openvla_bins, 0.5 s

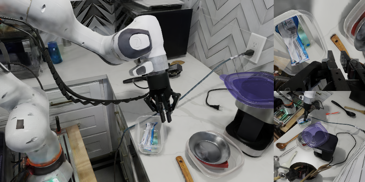R 103 96 660, 23 96 16, 83 -11 -54, 18. Camera 592, -2 -81 -58

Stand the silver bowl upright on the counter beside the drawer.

150 136 127 139 153 102 55
